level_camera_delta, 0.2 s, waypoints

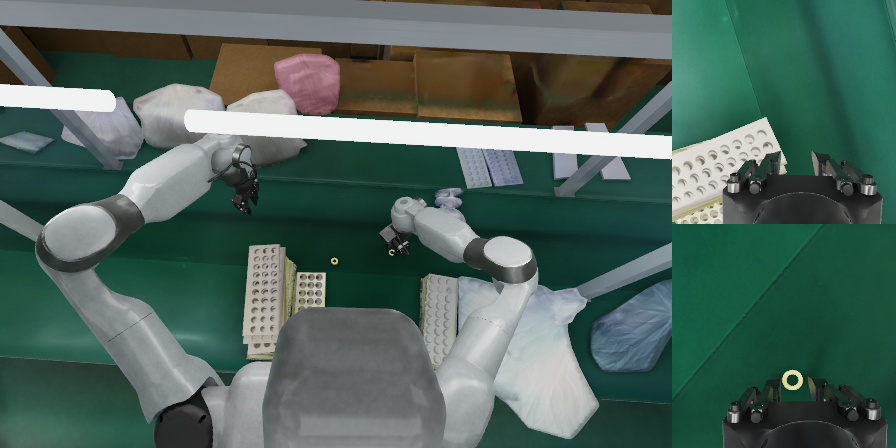R 214 1269 499, 0 100 0, -63 0 78, 33. L -242 971 517, 0 100 0, 36 0 93, 37. Camera 1280, 1 90 43, 100 -1 0

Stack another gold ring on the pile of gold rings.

R501501499500500500493 L500500500500500500501
